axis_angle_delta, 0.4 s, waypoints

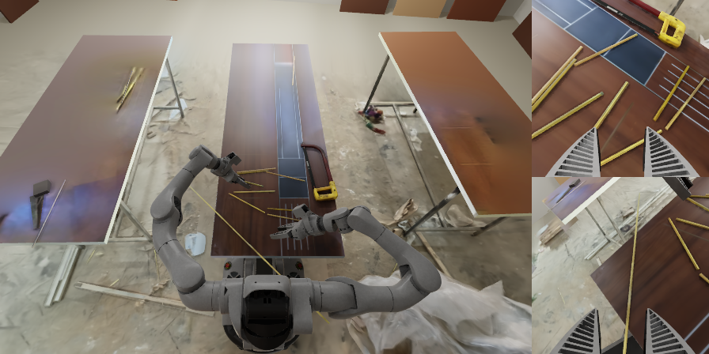R 332 -53 205, 14 71 -69, 73 -55 -41, 56. L 634 106 153, 12 -53 -84, -80 -55 23, 57. Camera -179 18 1380, 57 -1 -82, 0 -100 2

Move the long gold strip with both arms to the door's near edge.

right position: 0.9 3.1 -2.1; rotation: -0.87 0.35 0.36 20.1; gripper: 3.7
left position: -2.3 0.8 -1.4; rotation: 0.42 -0.14 -0.90 21.8; gripper: 3.7
